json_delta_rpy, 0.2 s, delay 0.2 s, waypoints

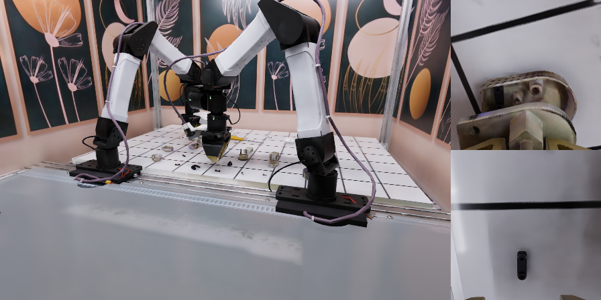R 121 -1 48, 2 3 -100, 100 2 2, 30. L 341 183 56, 3 -1 -100, -97 24 -4, 13. Camera -599 -283 295, 91 32 -28, 33 -94 0

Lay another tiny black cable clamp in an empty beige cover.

{"right": {"position": {"x": -1.2, "y": -3.0, "z": -4.2}, "rotation": {"roll": -1.4, "pitch": 1.1, "yaw": -0.7}}, "left": {"position": {"x": -3.6, "y": 1.3, "z": -8.6}, "rotation": {"roll": 0.9, "pitch": 2.0, "yaw": -0.1}, "grip": 0.00}}
